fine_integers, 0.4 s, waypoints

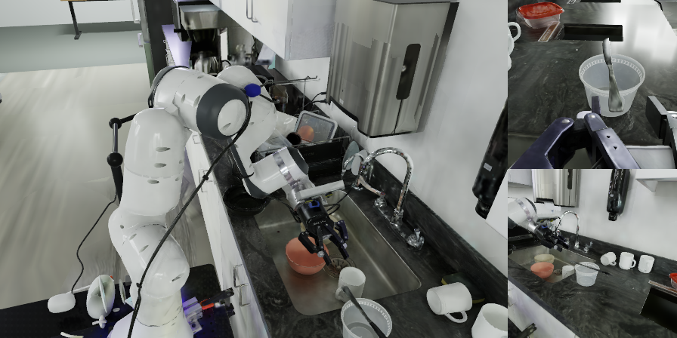R 457 -18 136, 9 -93 -36, -100 -9 -2, 45. Camera 49 -616 841, 25 81 -53, 96 -29 0
45683,-1792,13616,15476,-14288,10883,4508

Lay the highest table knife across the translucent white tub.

45431,-1554,13952,15439,-14268,10661,4510
